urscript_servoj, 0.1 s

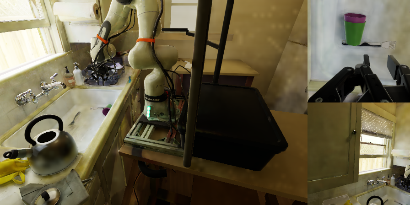R joints -55 22 31 -134 -20 157 60, 499 -196 98, 10 1 -100, 92 37 9, 31. Camera -247 763 600, 27 -82 -51, -95 -31 0
servoj([-0.9668, 0.3825, 0.5397, -2.3332, -0.3510, 2.7382, 1.0410])
rq_move(160)

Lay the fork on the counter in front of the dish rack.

servoj([-0.7075, 0.5540, 0.3993, -2.1646, -0.5055, 2.7445, 1.3040])
rq_move(159)
